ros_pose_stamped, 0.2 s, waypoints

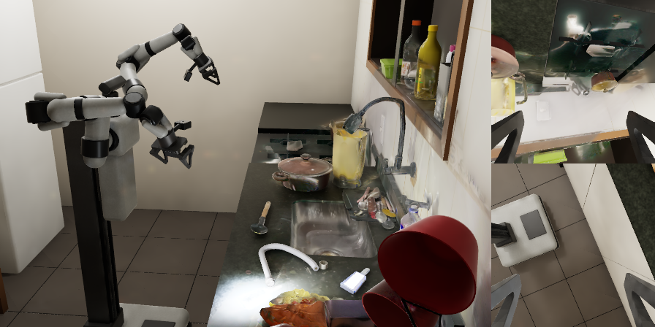R 355 -274 245, 15 40 -90, 94 -35 -1, 90. L 364 374 406, 53 31 -79, -31 94 16, 89. Base. Camera 772 -1718 785, -12 93 -34, 99 13 0
right_pose: {position: {x: 0.3547, y: -0.2737, z: 0.2455}, orientation: {x: -0.803, y: -0.554, z: -0.180, w: 0.128}}
right_gripper: {position: 0.0896}
left_pose: {position: {x: 0.3638, y: 0.3740, z: 0.4061}, orientation: {x: -0.126, y: 0.938, z: 0.124, w: 0.299}}
left_gripper: {position: 0.0893}
base: {forward: 0.0000, left: 0.0000, turn_left: 0.000}

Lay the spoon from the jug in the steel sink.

right_pose: {position: {x: 0.3547, y: -0.2735, z: 0.2453}, orientation: {x: -0.803, y: -0.554, z: -0.179, w: 0.128}}
right_gripper: {position: 0.0894}
left_pose: {position: {x: 0.3638, y: 0.3739, z: 0.4061}, orientation: {x: -0.127, y: 0.938, z: 0.124, w: 0.298}}
base: {forward: 0.0099, left: -0.0026, turn_left: 0.002}
